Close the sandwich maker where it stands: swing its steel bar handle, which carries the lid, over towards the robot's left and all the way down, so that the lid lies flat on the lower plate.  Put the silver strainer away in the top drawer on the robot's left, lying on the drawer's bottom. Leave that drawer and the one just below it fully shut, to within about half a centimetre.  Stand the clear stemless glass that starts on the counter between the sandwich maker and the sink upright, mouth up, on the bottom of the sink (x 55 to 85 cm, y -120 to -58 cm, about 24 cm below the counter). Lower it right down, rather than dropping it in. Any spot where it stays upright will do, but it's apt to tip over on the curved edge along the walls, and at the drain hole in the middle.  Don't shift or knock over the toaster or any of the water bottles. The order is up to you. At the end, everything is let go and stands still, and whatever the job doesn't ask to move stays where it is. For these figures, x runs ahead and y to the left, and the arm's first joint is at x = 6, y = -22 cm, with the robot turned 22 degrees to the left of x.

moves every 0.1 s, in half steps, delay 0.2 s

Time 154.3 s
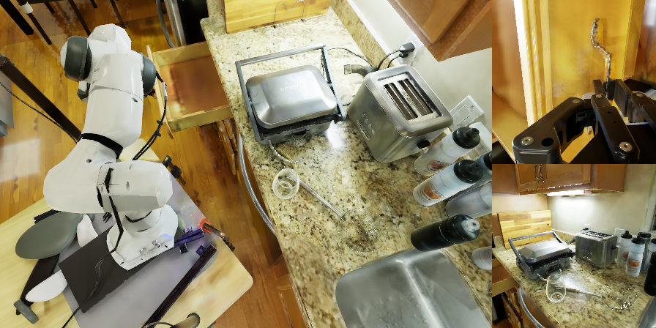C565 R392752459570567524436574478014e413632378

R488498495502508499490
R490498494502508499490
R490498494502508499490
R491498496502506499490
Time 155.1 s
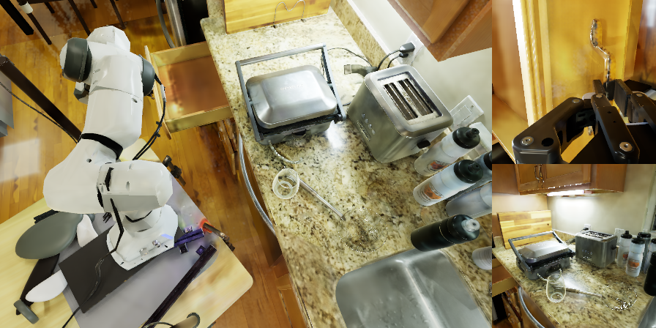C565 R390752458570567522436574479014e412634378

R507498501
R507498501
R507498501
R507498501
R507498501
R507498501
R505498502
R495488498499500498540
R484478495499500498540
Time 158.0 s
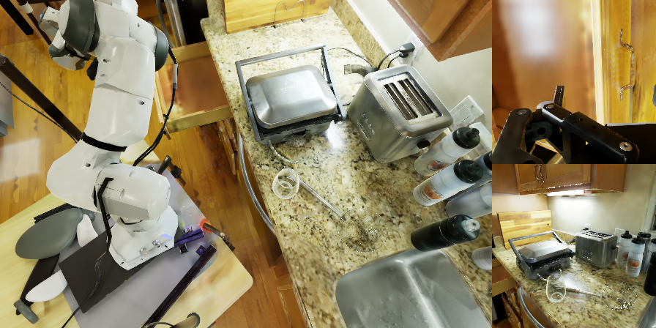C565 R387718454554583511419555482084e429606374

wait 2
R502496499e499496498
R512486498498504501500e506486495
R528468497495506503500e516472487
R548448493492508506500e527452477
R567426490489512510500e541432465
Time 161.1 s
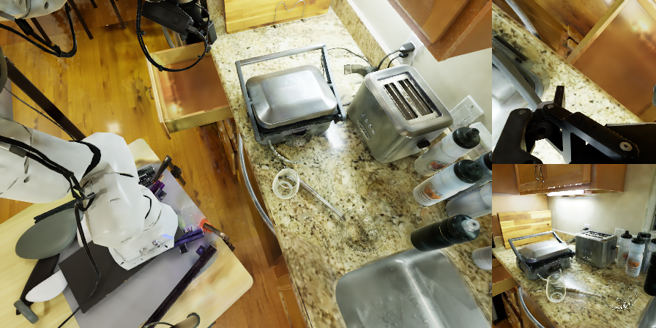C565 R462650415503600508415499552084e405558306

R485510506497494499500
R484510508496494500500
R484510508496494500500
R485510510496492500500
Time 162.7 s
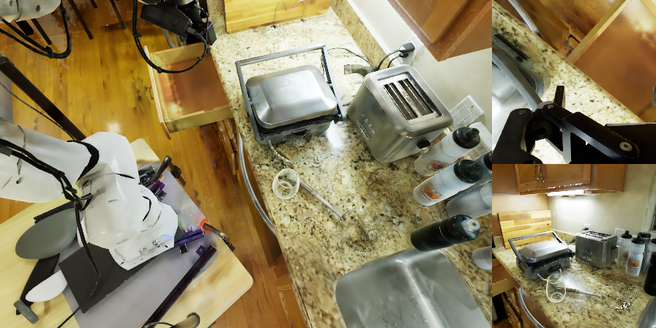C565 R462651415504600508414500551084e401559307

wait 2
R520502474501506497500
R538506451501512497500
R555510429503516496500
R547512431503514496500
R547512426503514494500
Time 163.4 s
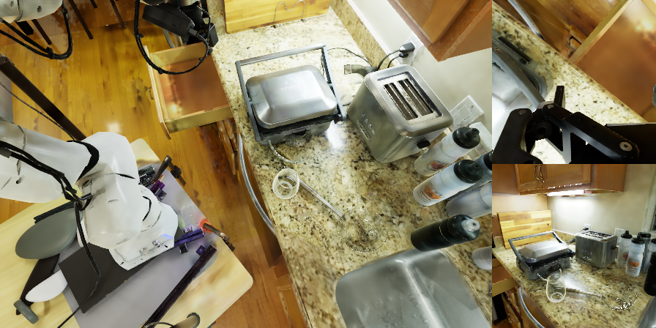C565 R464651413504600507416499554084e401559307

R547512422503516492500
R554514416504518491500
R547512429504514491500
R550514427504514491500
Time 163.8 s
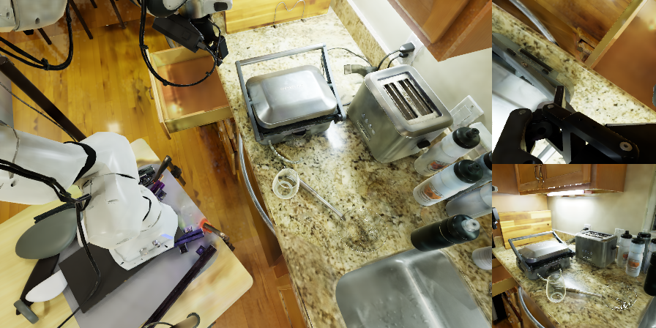C565 R472652403504600507420499560084e399560305

R554514425506516490500
R562516419506518490500
R553514432506514490500
R555514431506514490500
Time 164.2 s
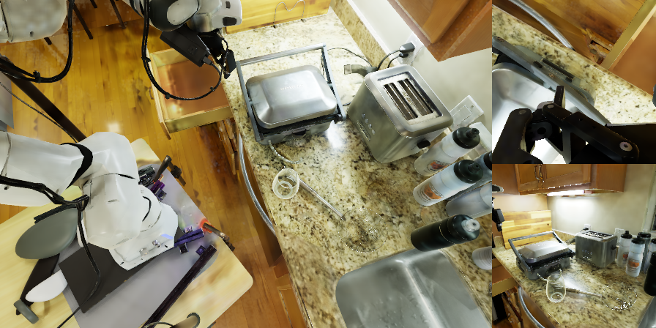C565 R479654392506600507426500568084e395562303

R555514429506514490500
R561516421506516490500
R551514433506514490500
R553516432506514490500
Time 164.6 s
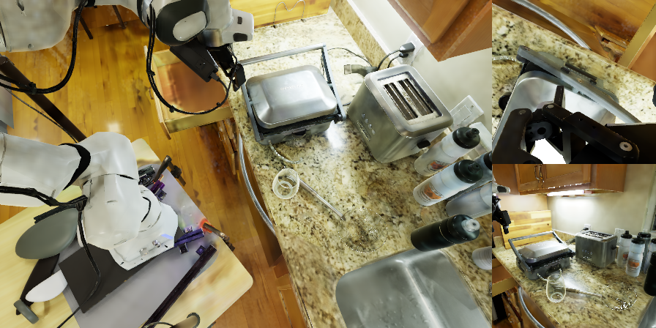C565 R486655384507600507431500572084e393562302

R555516429506516490500
R561516421505516488500
R550514431504514491500
R552516430503516489500
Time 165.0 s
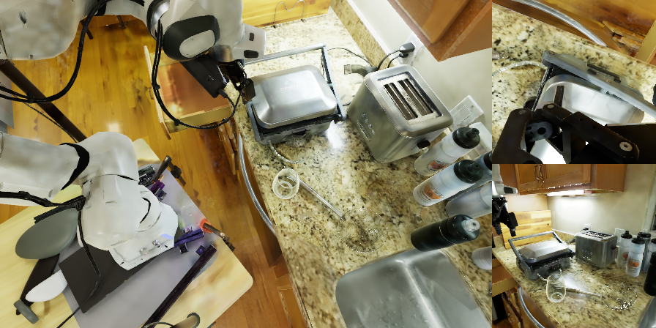C565 R495657373509599508438499579084e391563303

R555518427503518489500
R562520419503522489500
R551520429502518490500
R553524428502516490500
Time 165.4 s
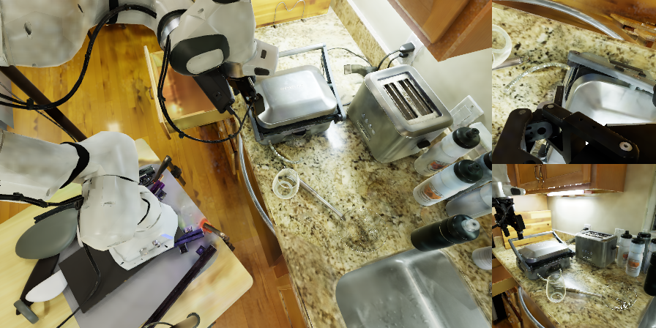C565 R501658365511599509445499584084e391563304

R555528427501516488500
R560532420501518488500
R550530431500514491500
R550538431499510494500
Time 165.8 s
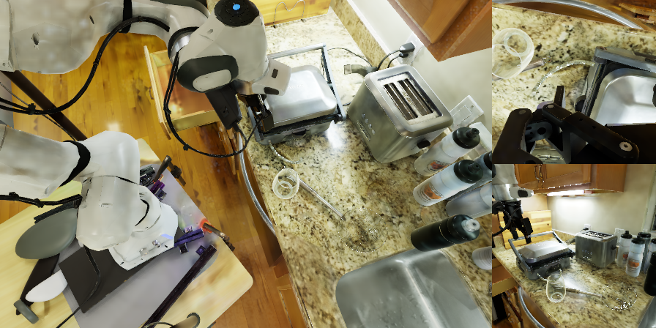C565 R508660355514599509454498589084e392563306

R553544432499508494500
R559552427498506492500
R549546439499504494500
R548556439497504495500
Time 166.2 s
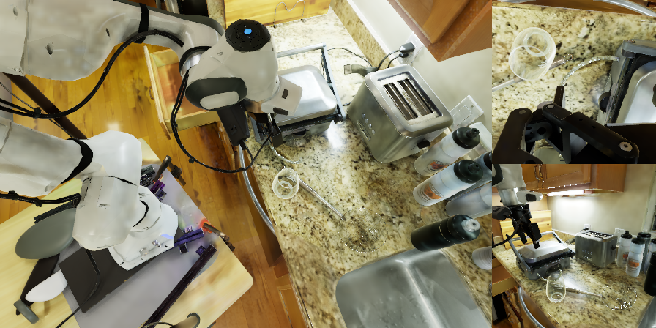C565 R515664346517598509461498592084e396562308

R548562444497506495500
R548570441496506493500
R541564449497504495500
R535562455497504495500
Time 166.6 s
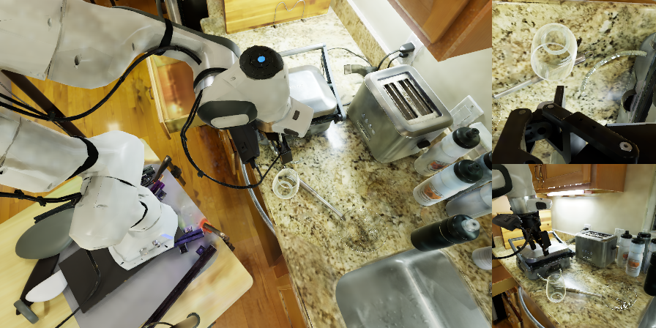C565 R522670338519598509465498594084e404559309

R532556461497502495500
R527550466497502495500
R522544468497502495500
R517538471497500495500
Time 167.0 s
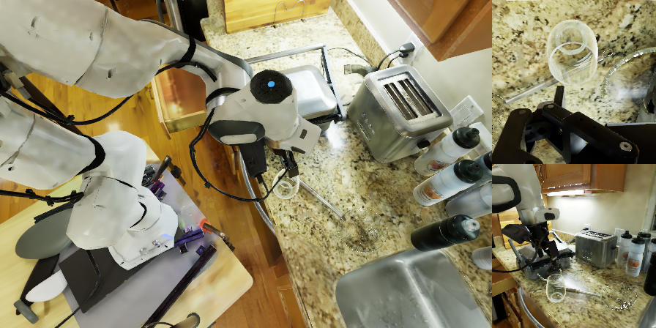C565 R527678333520598509468498595084e413557309

R514532475497500495500
R511528478497500495500
R511526478497500495500
R510526479497498495500
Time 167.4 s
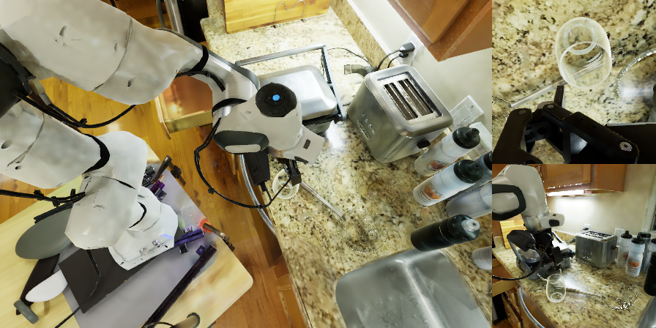C565 R530682330521597509470498595084e420556309

R510526479495498496500
R506522481495498496500
R503518485495498496500
R503514489495498496500
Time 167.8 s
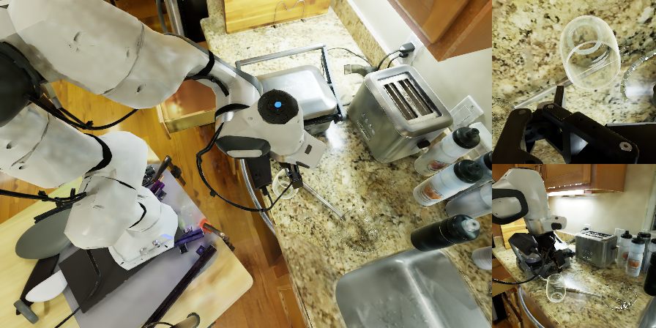C565 R531684328521597509472497596084e423555309

R502510490495496496500
R502510490495496496500
R503508492495496496500
R498510492
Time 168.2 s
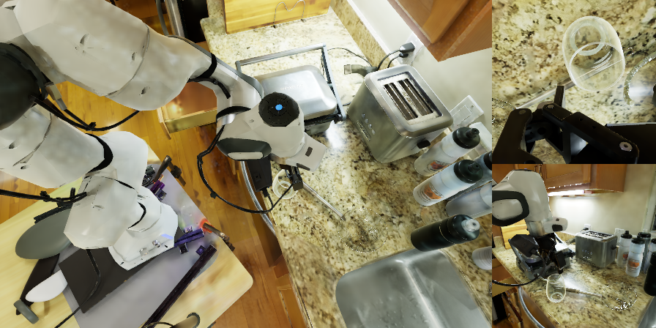C565 R532685328521597508472498596084e424555308

R497508495
R495506496
hold
hold
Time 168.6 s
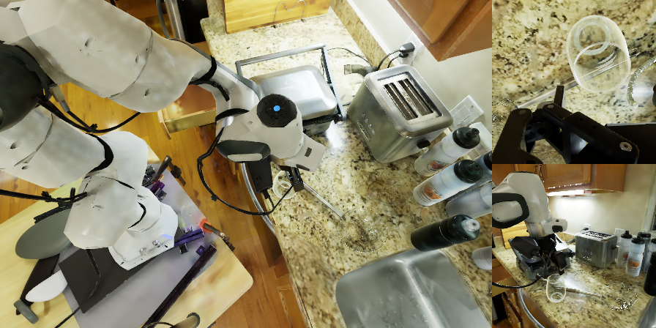C565 R532686327522597507470500595084e425555308

R499498503
R500496504
R500496504
R500496504
R499496503
hold
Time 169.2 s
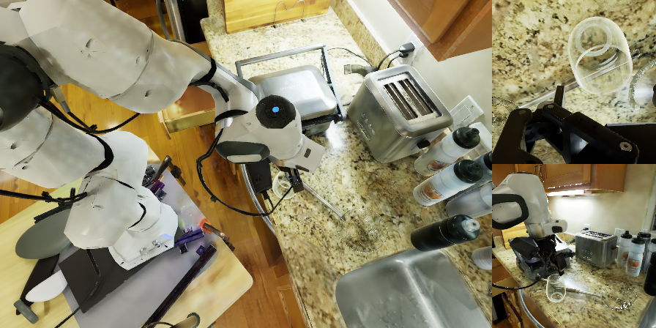C565 R532686326523597507470500595084e425555308

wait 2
R500516500
R501536502
R500538500
R499550503
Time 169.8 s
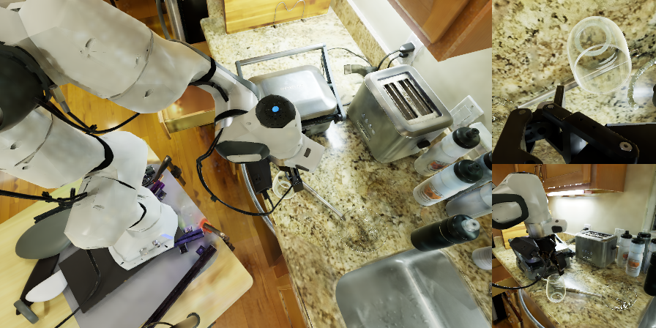C565 R532686326523597507470500595084e426555308

R498552505
R498552505
R498542505
R500538504
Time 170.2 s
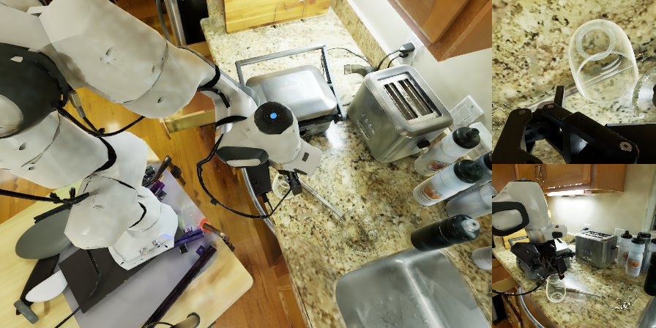C565 R532691326523597507469500595084e430555308

R502532504
R501530502
R501530502
R500532500
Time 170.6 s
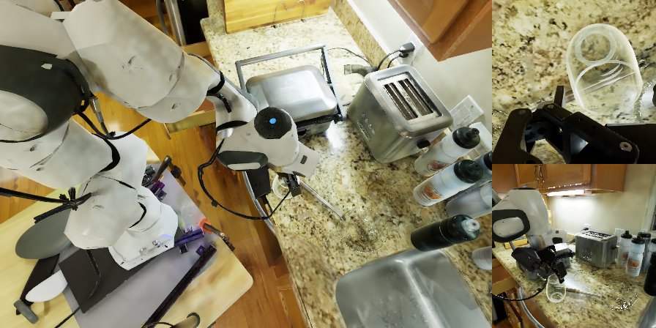C565 R532695327523597507469500595084e435555307

R499532498
R499528498
R499522498
R500516500
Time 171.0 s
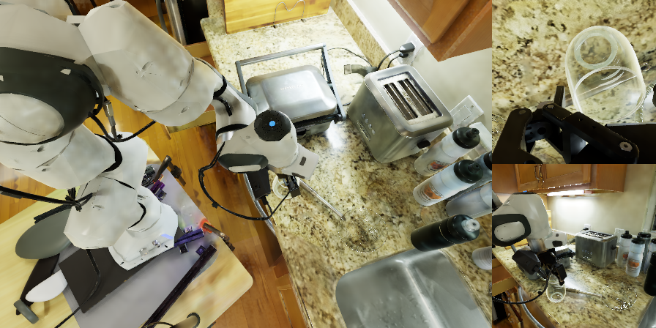C565 R532698327523597507469500595084e439556307

R500512500
R500510500
R502508499
R502506499
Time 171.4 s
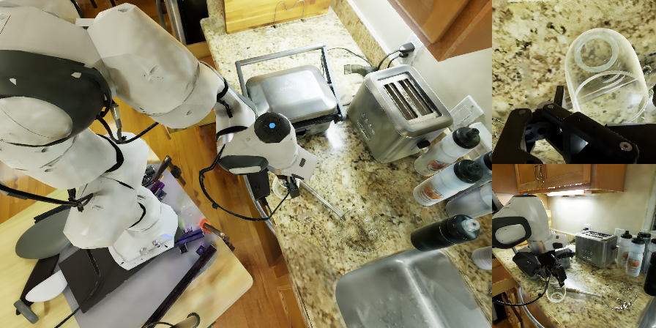C565 R532700327523597507469500595084e441556306

hold
hold
hold
hold
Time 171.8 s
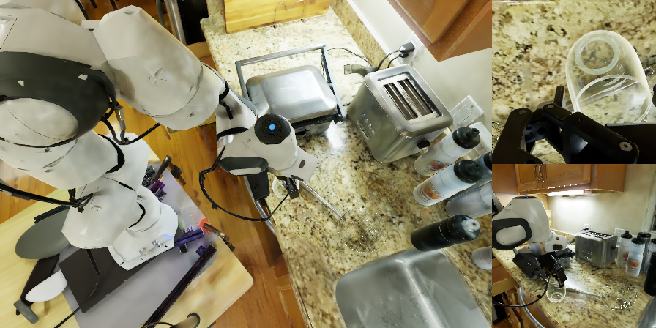C565 R532701326523597507470500595084e442556306

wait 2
R501498502502500499460
R500498500500500500460
R500500500500500500460
R498500501500500500460
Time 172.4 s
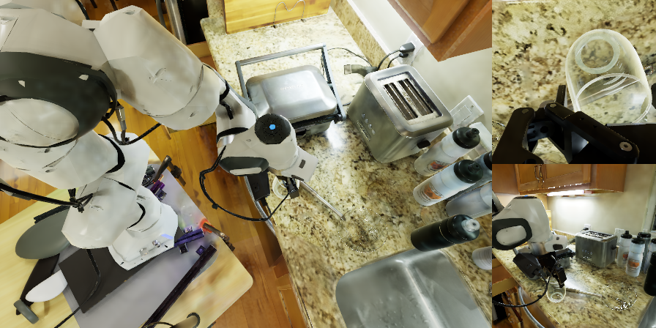C565 R532701327523597507470500595077e442556306

R498500501500500500460
R498500501500500500460
hold
hold
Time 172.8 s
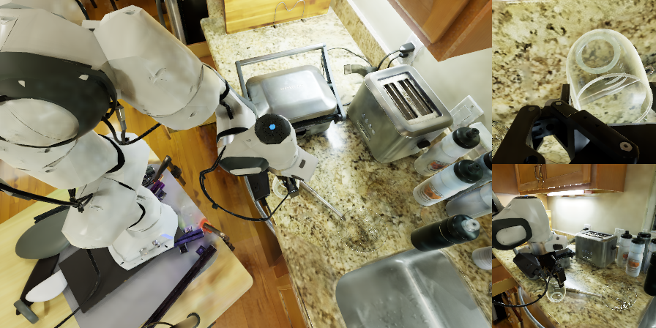C565 R532701327523597507470500595073e441556306

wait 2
R499476498
R501450497
R514416479
R527384461
R547370435
R562370419
R564400415
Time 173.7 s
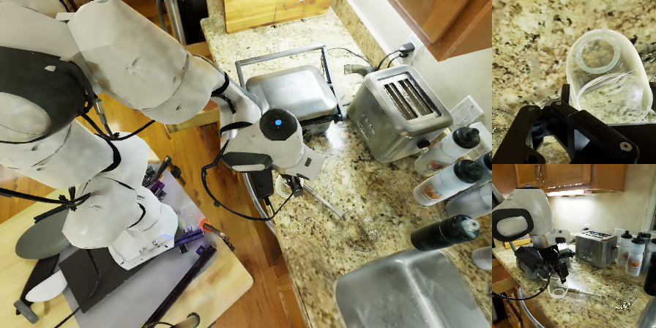C565 R535692324523597507472500596073e435555307

R563432413501494502490
R562460416499492503490
R547480438500490504490
R552492439498490505490
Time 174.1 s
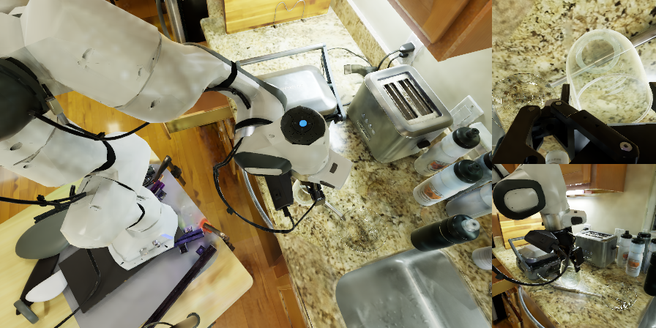C565 R545678312525597507473500596073e429555306

R558496438498488505490
R567496429500488504490
R556498439500488504490
R559498436500488504490
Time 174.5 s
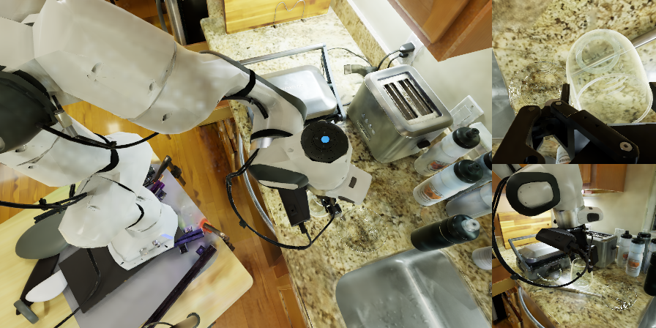C565 R552676304525597507471501596073e434555303

R561498435500488504490
R567496429500488504490
R556498439500490504490
R559498436500490504490
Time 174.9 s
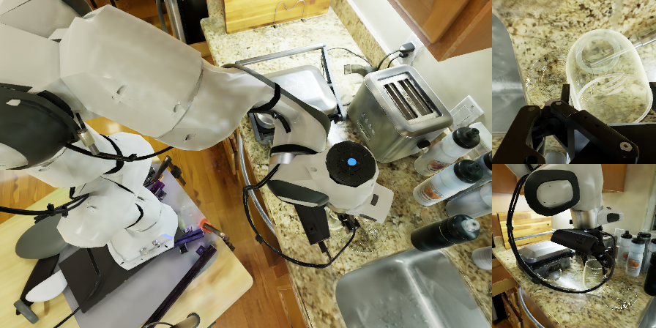C565 R560675295525596508468501595073e442556300

R560500433498490505490
R566498428498490505490
R556498438500490504490
R559500436500490504490
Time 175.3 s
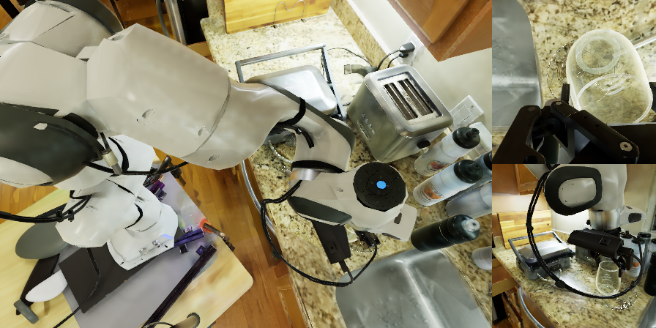C565 R568675287525596508467501594073e449558296

R560500433500488504490
R567498425500488504490
R556500438500490504490
R558500434500490504490
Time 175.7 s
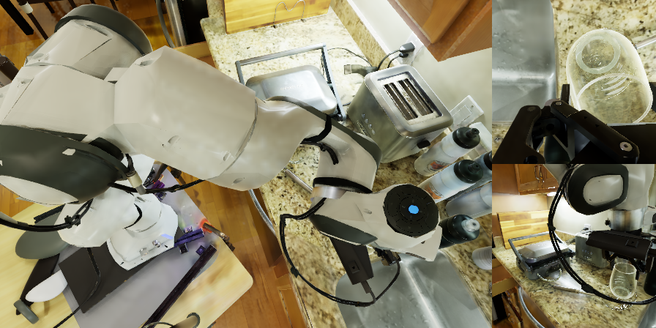C565 R577675278525596509465501594073e456560292

R560502433500488504490
R566500428500488504490
R556500438500490504490
R558502434500490504490
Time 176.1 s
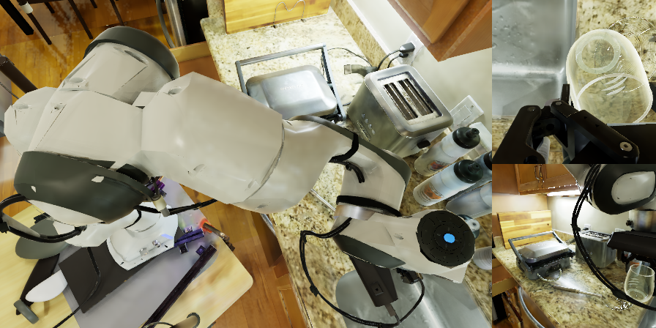C565 R585674269525596509463500593073e463564288

R561504430498488505490
R567504425498486505490
R555504436500488504490
R558512434500488504490
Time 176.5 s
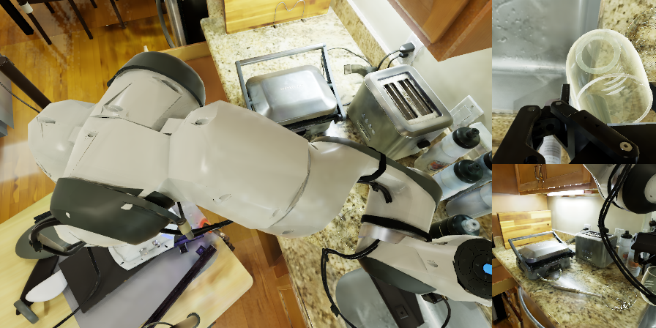C565 R593674261524597509461501592073e470568283

R559520431500486504490
R565524426500486504490
R556522438500486504490
R554534438499490503490
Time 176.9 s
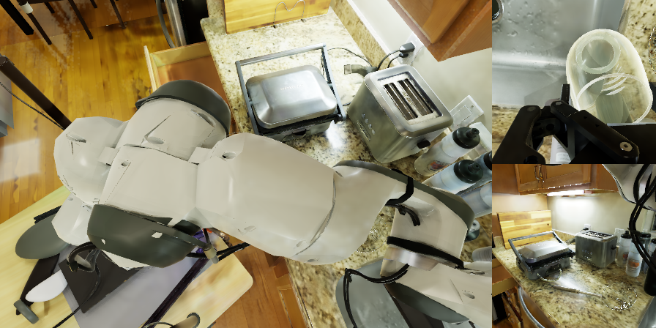C565 R601675252523597510459500591073e477574279

R553546441499490503490
R556558438499492503490
R544550450500492504490
R534564458500492504490
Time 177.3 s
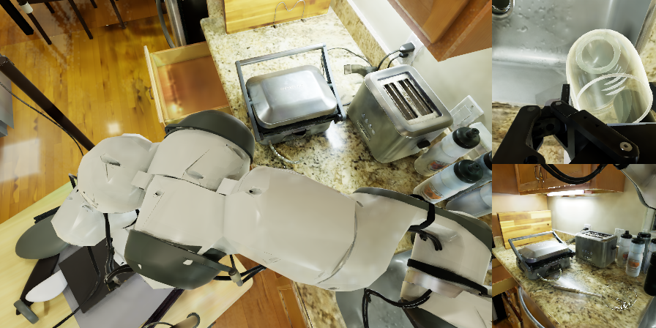C565 R609679244523597511457500590073e484583274

R527576466500492504490
R523588470497492504490
R517572476497492504490
R512576480496494502490
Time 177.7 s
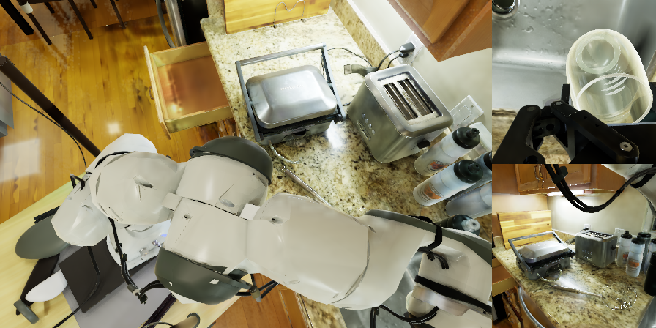C565 R614689239523597512457499590073e490592270

R512580485497494499490
R509586486497494499490
R508574489497494499490
R508570489496494497490
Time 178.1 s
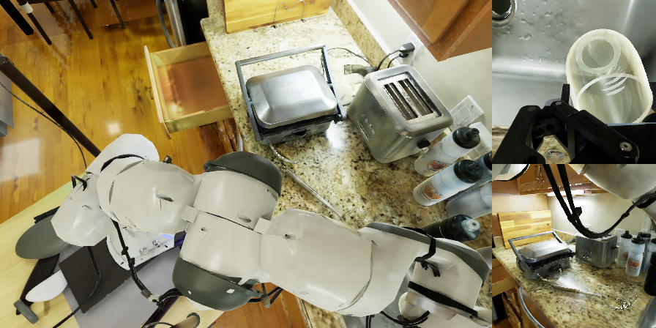C565 R614700238521597512457498590073e494599268

R509558491496492497490
R507550492496492497490
R508544494496492497490
R508538494496494497490
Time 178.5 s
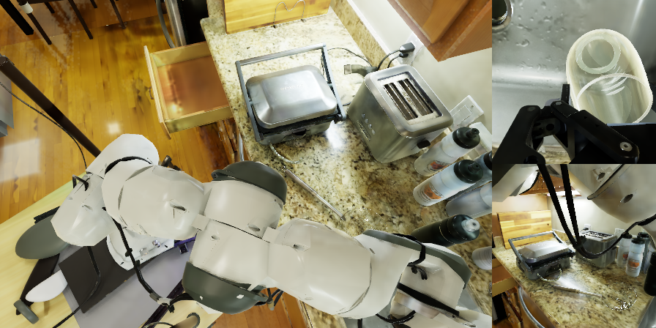C565 R614710237521597512457498590073e496604267

R506532495497494499490
R506528495497494499490
R507524496497494499490
R507524496496492497490
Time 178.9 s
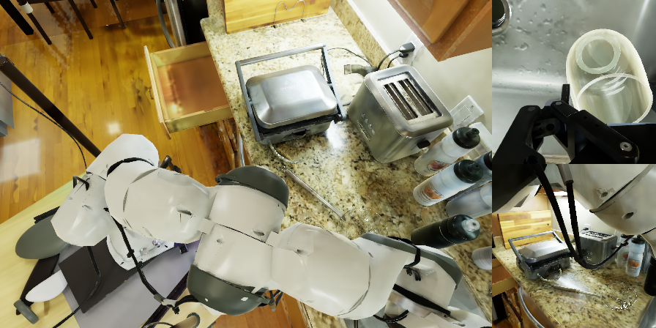C565 R614716237521597512457498590073e497607267

R507526496496492497490
R507522496496492497490
R505516497497494499490
R505510497497494499490
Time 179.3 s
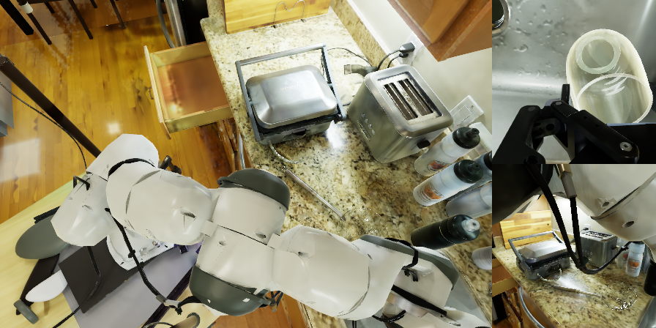C565 R615718237521597512457498590073e498609266

R506506499497494499490
R506504499497494499490
R506506499497494499490
R504506498497494499490
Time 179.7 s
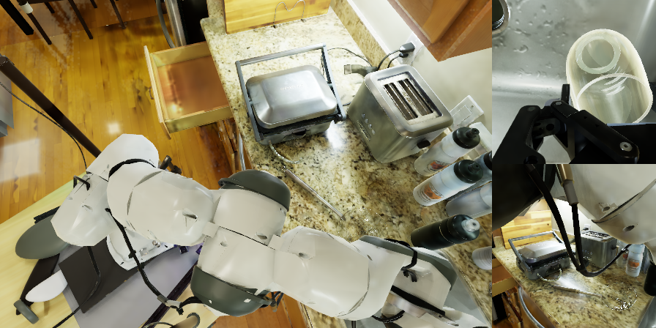C565 R615719237521597512457498590073e498610266

R501506497
R501504497
hold
hold
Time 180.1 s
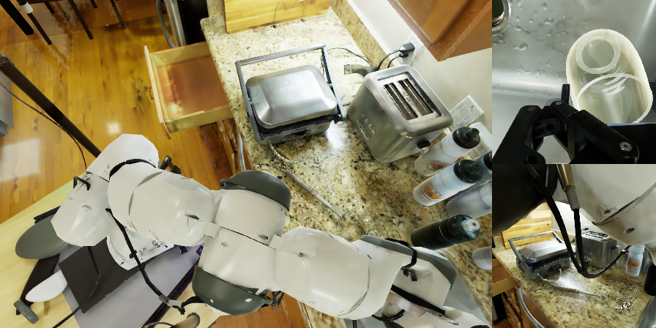C565 R615720237521597512454499589073e498610266

hold
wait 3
R497530499
R497560499
R497588499
